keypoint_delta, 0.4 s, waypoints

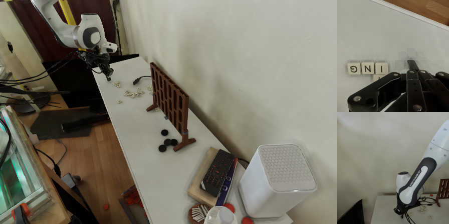R -374 545 870, -1 100 -1, -74 0 68, 0. Camera 568, -2 69 72, 100 3 0

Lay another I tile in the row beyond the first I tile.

R539485492525500479479500524
